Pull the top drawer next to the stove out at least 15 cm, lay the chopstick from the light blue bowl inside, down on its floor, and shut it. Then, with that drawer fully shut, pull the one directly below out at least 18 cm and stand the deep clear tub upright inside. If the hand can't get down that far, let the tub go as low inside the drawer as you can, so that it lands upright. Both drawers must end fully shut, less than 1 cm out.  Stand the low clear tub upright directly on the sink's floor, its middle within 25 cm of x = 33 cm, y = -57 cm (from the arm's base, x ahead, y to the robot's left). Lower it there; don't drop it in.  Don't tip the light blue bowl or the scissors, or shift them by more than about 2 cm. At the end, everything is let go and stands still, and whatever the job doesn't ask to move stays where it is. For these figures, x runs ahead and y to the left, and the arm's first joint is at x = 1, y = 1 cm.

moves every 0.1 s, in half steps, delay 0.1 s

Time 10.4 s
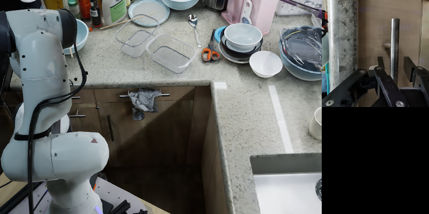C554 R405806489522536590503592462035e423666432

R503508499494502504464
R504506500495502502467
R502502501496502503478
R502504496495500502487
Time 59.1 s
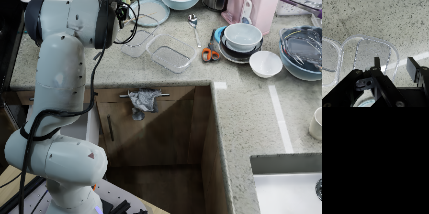C554 R461751535510599489409513538045e451654425

R528502585508522497507
R526500579508522497505
R524500574508520497500
R523502567508518497500
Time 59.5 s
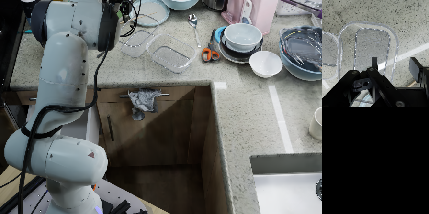C554 R464750541509599490412512546052e451660429

R521502562508516497500
R521504557506514496500
R521504553506512496500
R519504552506512496500
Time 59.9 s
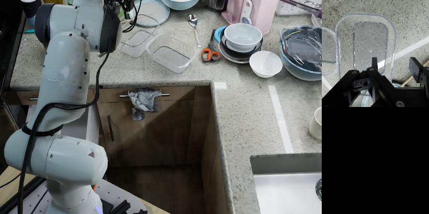C554 R465749545508599491415512551052e452665432

R518504549506512496500
R516506544506510496500
R515508538506508496500
R513508533506506496500
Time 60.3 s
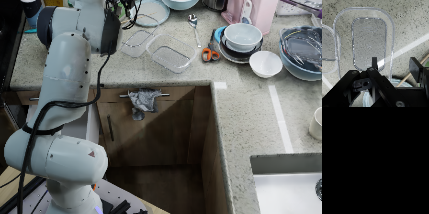C554 R466748548508599491416511553052e452668434

R513508529504506495500
R514506527504506495500
R514506527504504495500
R512504526506504496500
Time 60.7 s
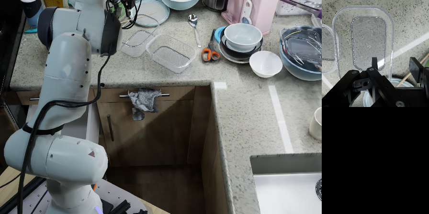C554 R466750548508599491417512554052e451670435

R508498524506502496500
R506490519505502498500
R506484516
R505486509
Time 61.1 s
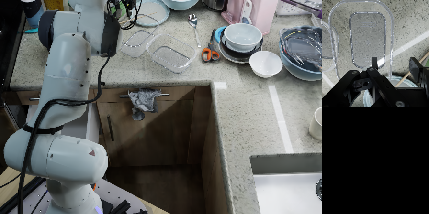C554 R467750551509599493418512555052e451672436

R502492501
R500500496
R501504494
R499504493
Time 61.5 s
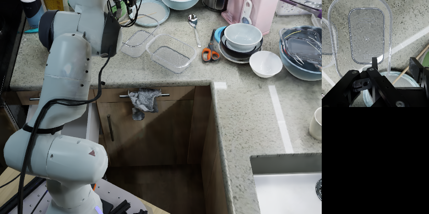C554 R467749552509599494418511556052e451673437

R501502494
R501500494
R500500496
R500500496
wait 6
